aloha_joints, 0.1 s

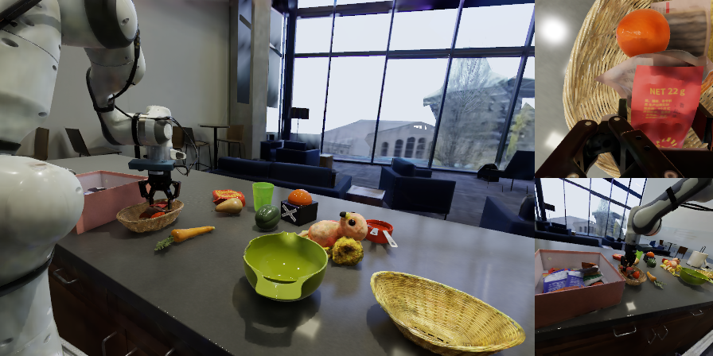R joints 16 19 10 -116 -4 130 2, 518 249 49, -8 -5 -100, -43 90 -1, 60. Camera -127 -444 382, 89 39 -23, 41 -91 4
[0.278, 0.338, 0.180, -2.024, -0.073, 2.274, 0.043, 0.68]

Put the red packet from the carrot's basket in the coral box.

[0.278, 0.338, 0.180, -2.024, -0.073, 2.274, 0.043, 0.73]
